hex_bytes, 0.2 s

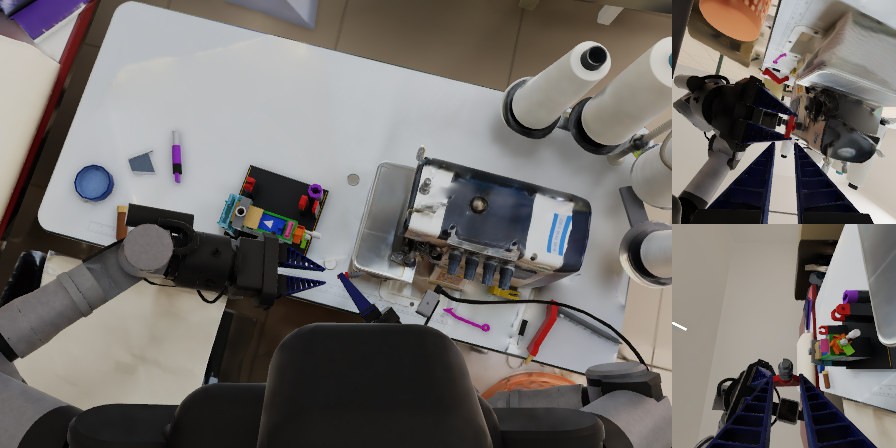R 14 977 87, -57 -3 82, 2 100 5, 27. L -28 956 88, 89 45 -9, -1 23 97, 21. Camera 1159, 0 98 18, 100 0 0

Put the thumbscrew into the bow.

7FD8017FD7DE8048AEFFF8237F87F779579A7A9C87
